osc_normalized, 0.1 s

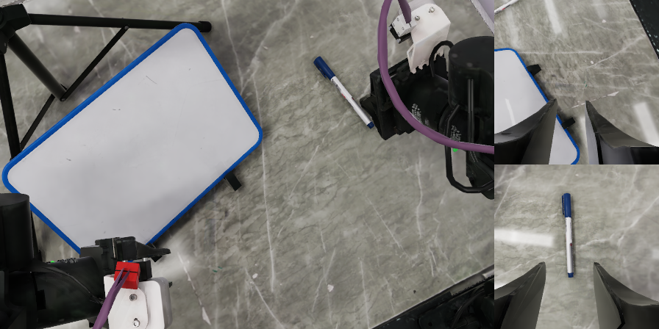R 328 -298 101, 81 9 -57, 11 -99 0, 50. L 226 58 177, -17 -85 -50, -93 30 -19, 33. Camera 143 -4 755, 25 -12 -96, -44 -90 0

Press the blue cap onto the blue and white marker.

[-0.002, -0.001, -0.006, 0.001, 0.004, 0.000, -0.16, 0.000, 0.000, 0.000, 0.000, 0.000, 0.000, 0.21]
